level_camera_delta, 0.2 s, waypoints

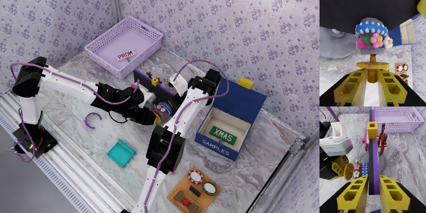R 54 880 642, -54 69 49, 67 0 74, 18. L -36 951 583, 67 74 8, 65 -53 -55, 18. Camera 1057, 0 82 57, 100 1 0

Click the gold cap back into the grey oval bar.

R499501498499500501499 L502501503502499500482
